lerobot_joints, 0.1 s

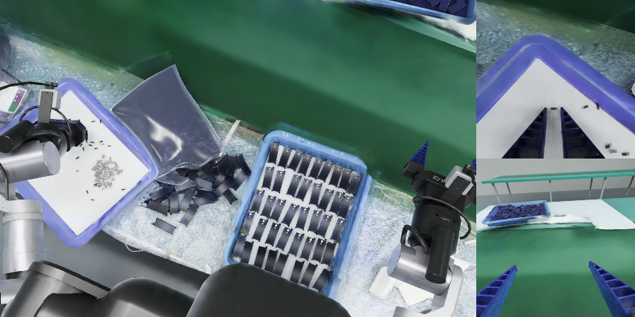R joints -8 -14 -2 -90 -12 15 -87, 543 -301 137, 97 -1 -24, -1 -100 -1, 103. L joints 4 22 31 -88 35 53 106, 328 532 12, 58 19 -79, 30 -95 0, 21. Camera 135 22 1155, 22 9 -97, 38 -93 0
{"right_j1.pos": -8.4, "right_j2.pos": -14.0, "right_j3.pos": -2.0, "right_j4.pos": -90.2, "right_j5.pos": -12.1, "right_j6.pos": 15.4, "right_j7.pos": -87.0, "right_grip.pos": 100, "left_j1.pos": 4.4, "left_j2.pos": 22.3, "left_j3.pos": 31.4, "left_j4.pos": -88.0, "left_j5.pos": 34.9, "left_j6.pos": 53.2, "left_j7.pos": 105.8, "left_grip.pos": 20}

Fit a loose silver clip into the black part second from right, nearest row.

{"right_j1.pos": -8.4, "right_j2.pos": -14.0, "right_j3.pos": -2.0, "right_j4.pos": -90.2, "right_j5.pos": -12.1, "right_j6.pos": 15.4, "right_j7.pos": -87.0, "right_grip.pos": 100, "left_j1.pos": 4.6, "left_j2.pos": 22.2, "left_j3.pos": 31.5, "left_j4.pos": -87.8, "left_j5.pos": 35.0, "left_j6.pos": 52.7, "left_j7.pos": 106.0, "left_grip.pos": 20}
